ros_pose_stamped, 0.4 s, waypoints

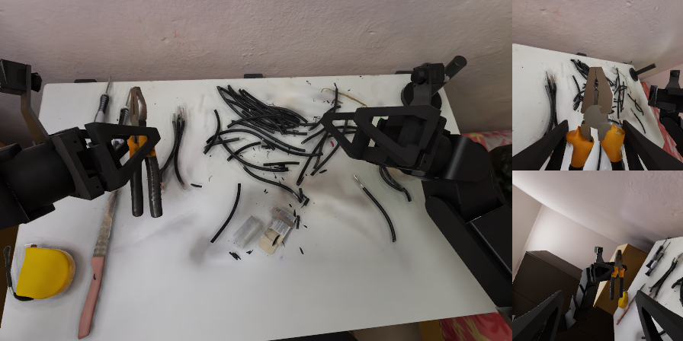R 496 -73 164, 27 93 26, 46 11 -88, 73. L 501 176 127, 56 -71 -42, -31 -66 69, 54. Camera 329 79 459, 34 -12 -93, -9 -99 10
right_pose: {position: {x: 0.4958, y: -0.0726, z: 0.1640}, orientation: {x: -0.606, y: -0.041, z: -0.277, w: 0.744}}
right_gripper: {position: 0.0730}
left_pose: {position: {x: 0.5006, y: 0.1756, z: 0.1271}, orientation: {x: 0.844, y: -0.015, z: 0.340, w: 0.415}}
left_gripper: {position: 0.0541}

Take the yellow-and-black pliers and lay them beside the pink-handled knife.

right_pose: {position: {x: 0.5006, y: -0.0797, z: 0.1637}, orientation: {x: -0.607, y: -0.037, z: -0.282, w: 0.742}}
right_gripper: {position: 0.0746}
left_pose: {position: {x: 0.5035, y: 0.2490, z: 0.1030}, orientation: {x: 0.939, y: -0.056, z: 0.265, w: 0.213}}
left_gripper: {position: 0.0139}
